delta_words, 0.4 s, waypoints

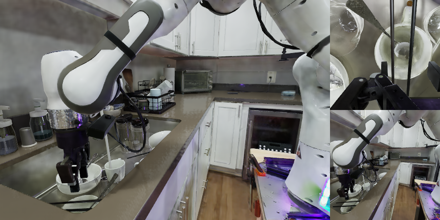R -240 304 420, 2 100 0, 7 0 -100, 57. Camera 278, 0 23 97, 100 0 0

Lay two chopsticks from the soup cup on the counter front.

R left 1 down 71 near 3 tipleft 1 open 1
